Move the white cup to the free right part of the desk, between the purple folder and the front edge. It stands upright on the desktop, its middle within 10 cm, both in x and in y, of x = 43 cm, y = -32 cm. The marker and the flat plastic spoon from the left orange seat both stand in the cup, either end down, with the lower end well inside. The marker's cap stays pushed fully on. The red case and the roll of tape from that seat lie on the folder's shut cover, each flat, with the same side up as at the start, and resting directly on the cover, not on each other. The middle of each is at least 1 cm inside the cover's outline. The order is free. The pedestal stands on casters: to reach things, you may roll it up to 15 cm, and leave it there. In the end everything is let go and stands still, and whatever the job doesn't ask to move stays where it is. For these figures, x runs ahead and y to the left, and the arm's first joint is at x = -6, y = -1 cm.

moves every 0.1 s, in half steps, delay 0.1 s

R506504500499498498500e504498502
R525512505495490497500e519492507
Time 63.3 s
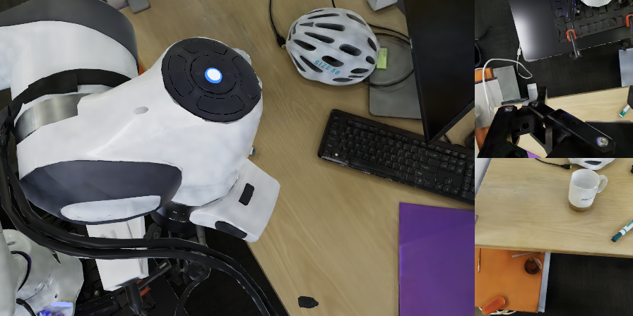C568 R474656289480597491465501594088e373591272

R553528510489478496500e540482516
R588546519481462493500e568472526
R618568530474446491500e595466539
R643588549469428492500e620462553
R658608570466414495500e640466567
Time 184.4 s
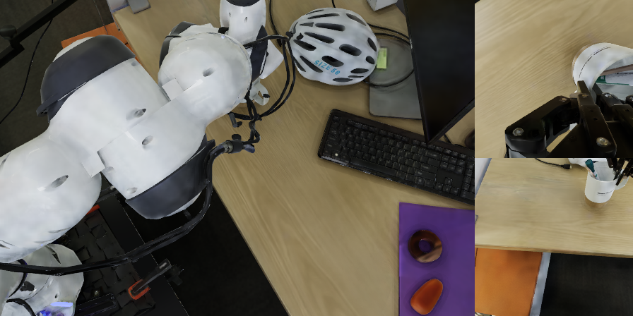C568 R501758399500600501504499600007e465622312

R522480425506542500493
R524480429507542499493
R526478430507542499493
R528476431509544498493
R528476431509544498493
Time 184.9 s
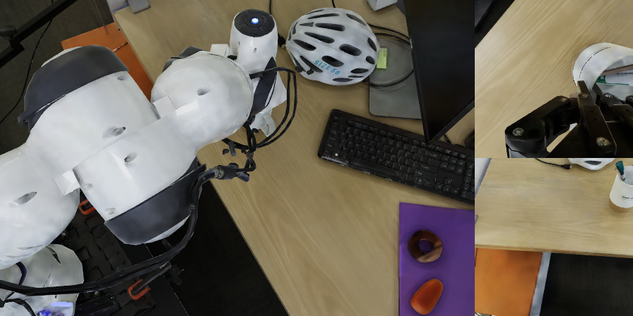C568 R505758381500600500531500595007e463616304

R529476433509542498493
R527478434509542498493
R529478435507542496493
R529478435507542496493
R529478435507542496493e484478461
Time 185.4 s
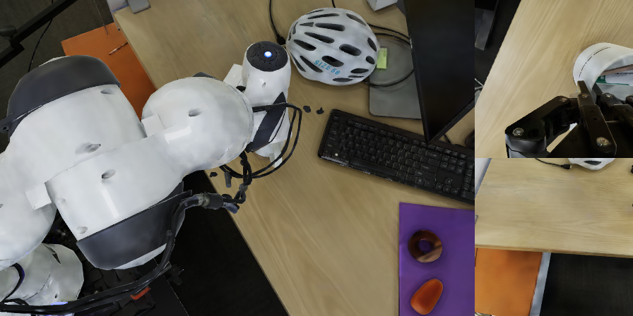C568 R511758364501600499556500583007e461612297

R532480436507542496493e484480461
R533480434507542496493
R534482436507542496493
R533482437507542496493
R534482439509540495493
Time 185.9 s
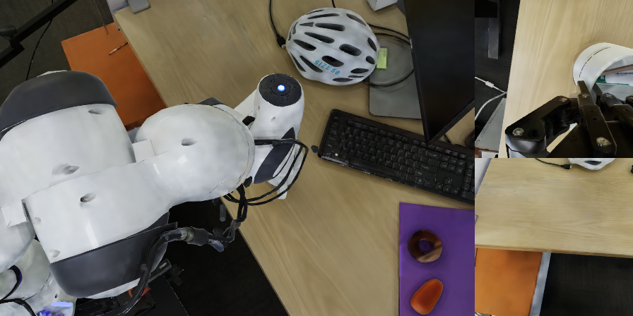C568 R516758347501600498577501564007e458609291

R534482439509540495493
R536482437509540495493
R537484436506542495493
R537484436506542495493
R539484438508542493493
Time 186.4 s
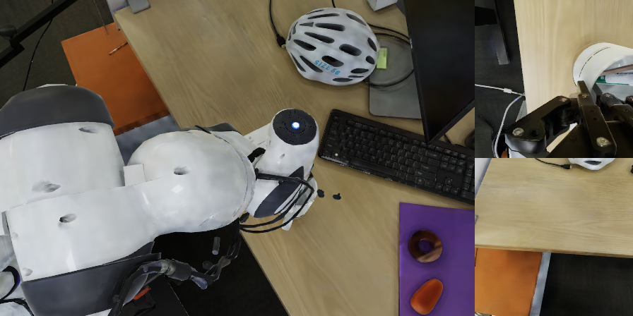C568 R521757330501600498591500541007e457607286

R537484439508540493493
R539486438508540493493
R540486436508540493493
R540486436508540493493
R540490436508540493493
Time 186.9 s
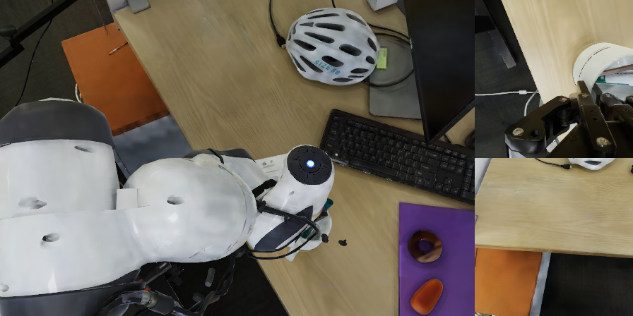C568 R526757313502600498599498515007e455606282

R541492438506540495493
R535494464506528495493
R534504476506522495493
R535514486506518495493
R534516494506514495493
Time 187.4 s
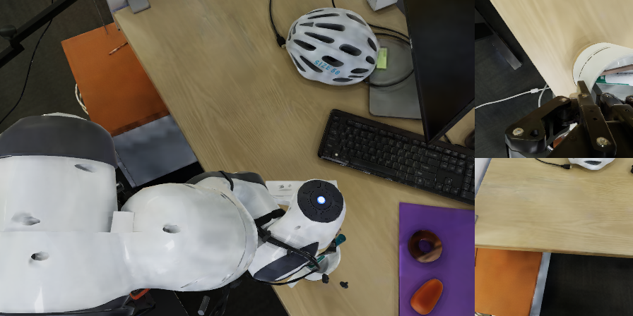C568 R528757300503600497600497495007e455606279

R535526501508510493493
R535534510508506493493
R534538515506504495493
R533534519506502495493
R534532524505500496493
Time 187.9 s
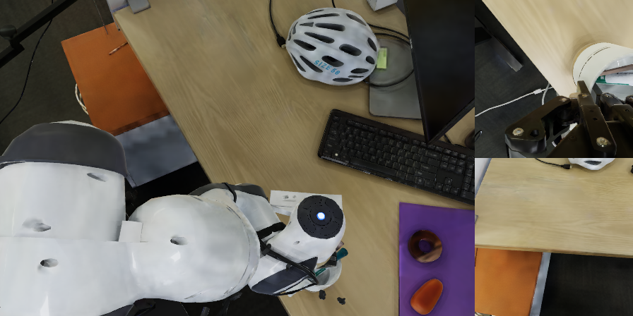C568 R529761297503600498599497488007e457608278

R534530524505498496493
R534530524503496495493
R532530522503496495493
R532528522503496495493
R531522521503496495493
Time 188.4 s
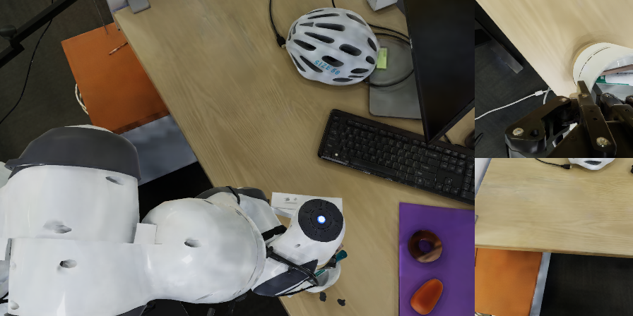C568 R529764297503600498599497487007e459610278

R532518522503496495493
R531514521503496495493
R531512521503496495493
R530510522503496495493
R530510522503496495493
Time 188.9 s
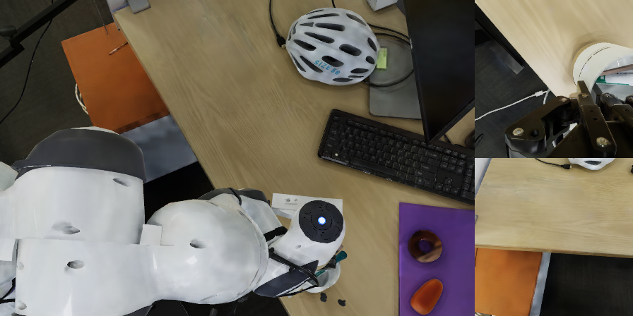C568 R530766297503600498599497487007e460611278

R525510520503496495493
R517508514
R509506508
hold
hold
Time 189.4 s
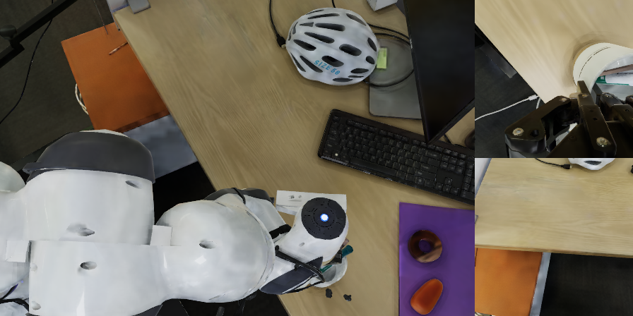C568 R533767300506600499599494489007e462613278

R494502500
R494500500
R494500500
R494500500
R494500500
R494500500
R494500500
R494500500
R494500500501500502530
R494500500501500502530
R494500500501500502529
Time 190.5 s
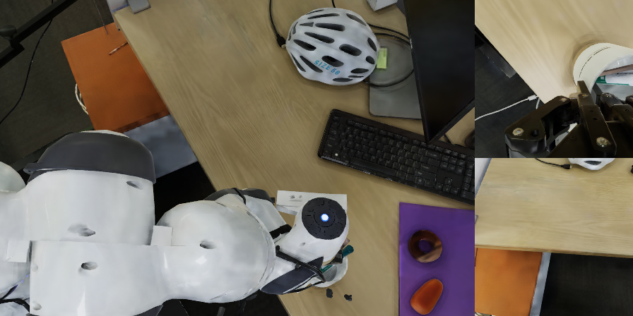C568 R533767300506600499599494489010e462613278

R497500500501500502526
R497500500500500500518
R499500498500500500509
hold
hold
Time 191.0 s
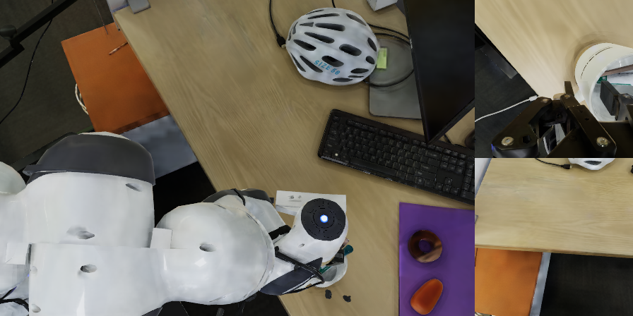C568 R533767300505600500599495489037e461612277

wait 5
R500474500
R500450500
R499426498
R495410497
R489402494
R483400493497498505500
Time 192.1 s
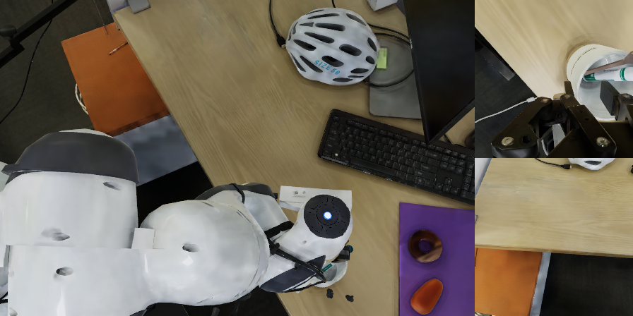C568 R535759300507600501599493488037e457609277

R482402494497498505500
R479404494497498505500
R480430496497498505500
R480456496497498505500
R482478497
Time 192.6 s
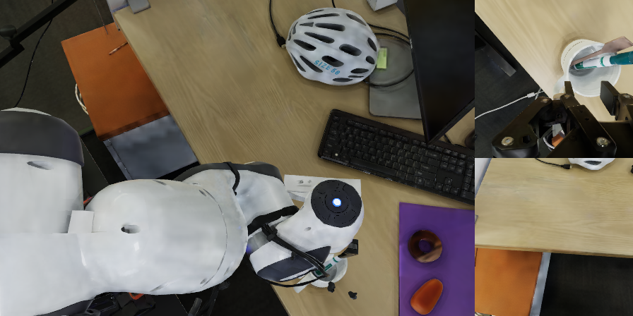C568 R535744300507600500599493488037e448601278

R483492499
R486494499
R489494499
R493492498
R496492498
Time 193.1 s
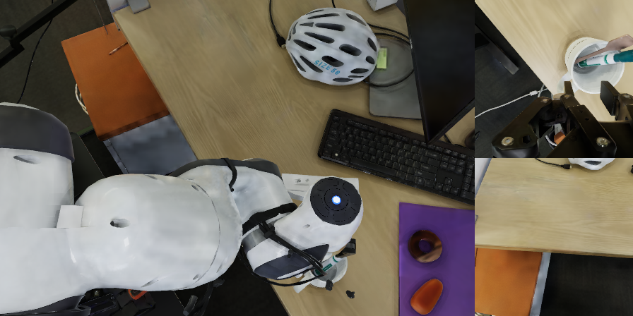C568 R533743300505600500599495488037e446599278

R499494498
hold
hold
hold
hold
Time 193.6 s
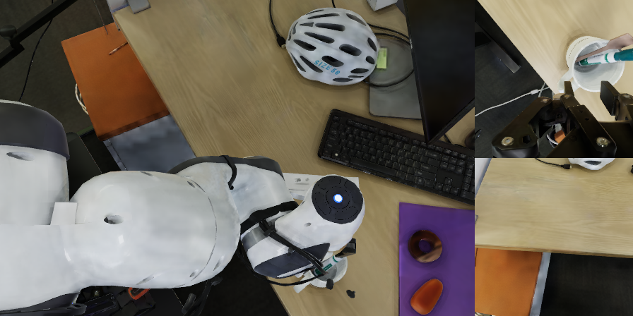C568 R533742300505600499599495489037e446599278

hold
hold
hold
hold
hold
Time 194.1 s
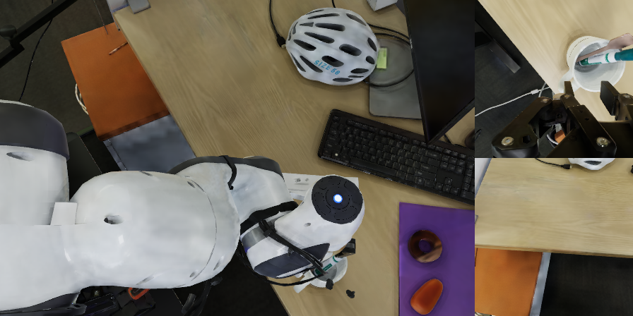C568 R533742300505600499599495489037e446599278

hold
hold
hold
hold
hold
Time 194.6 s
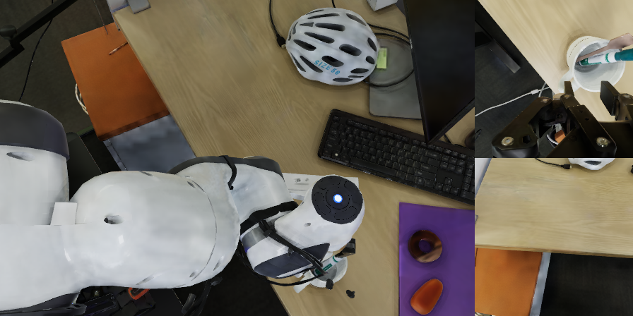C568 R533742300505600499599495489037e446599278

done
